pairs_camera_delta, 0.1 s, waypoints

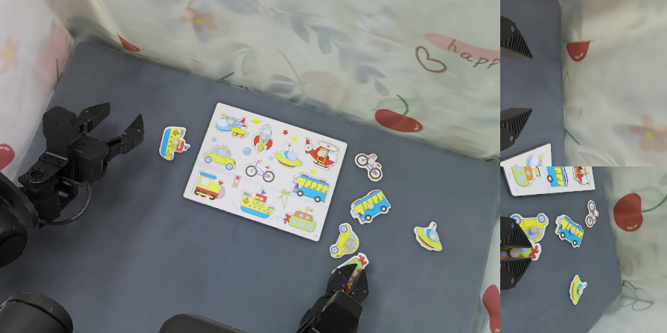R 199 207 932, 48 -44 76, 79 59 -16, 12. L -247 -99 949, 28 -57 77, 93 35 -8, 63. Camera 1015, 0 -24 -97

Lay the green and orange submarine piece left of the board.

R: position x=-7 y=-4 z=-1 rotation rx=+0.5 ry=-0.5 rz=-1.3 grip=-12 | L: position x=+0 y=+0 z=+0 rotation rx=+0.1 ry=+0.2 rz=+0.8 grip=+1
